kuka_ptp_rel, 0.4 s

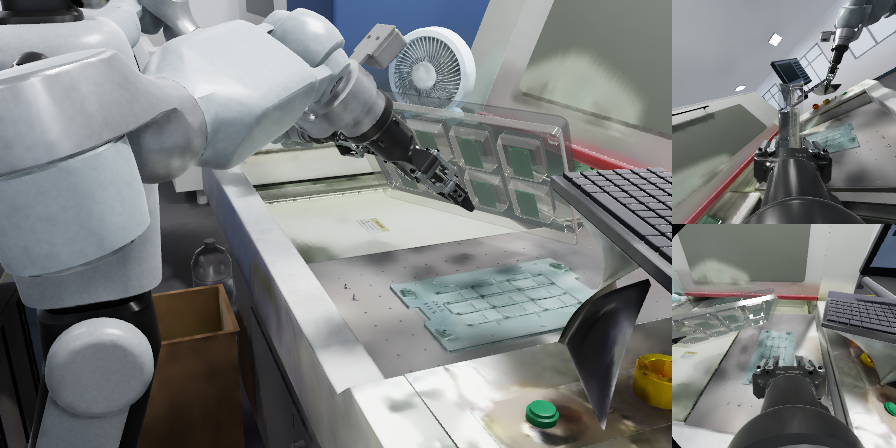R joints -99 -7 83 135 135 -32 55, 472 -252 270, 74 7 -67, 9 -100 0, 39. L joints 122 30 -60 -102 -50 -45 -7, 542 106 254, 52 -85 0, -70 -42 -58, 40. Camera 67 -944 555, 30 88 -37, 95 -33 -1

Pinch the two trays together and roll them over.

R: GRIP(40.2)
L: PTP_REL {A1 1.33, A2 -3.76, A3 -5.76, A4 -1.32, A5 -21.46, A6 6.13, A7 17.72}
L: GRIP(0.0)
